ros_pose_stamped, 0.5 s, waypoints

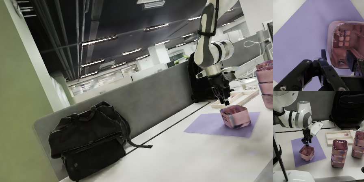R 473 -24 115, -5 1 -100, -91 42 5, 36. Camera -83 600 399, 95 -30 -7, -31 -88 -36
pose: {position: {x: 0.4727, y: -0.0243, z: 0.1146}, orientation: {x: 0.540, y: -0.841, z: -0.018, w: 0.016}}
gripper: {position: 0.0361}

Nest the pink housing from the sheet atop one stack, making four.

pose: {position: {x: 0.4721, y: -0.0273, z: 0.0717}, orientation: {x: 0.544, y: -0.839, z: -0.018, w: 0.015}}
gripper: {position: 0.0363}
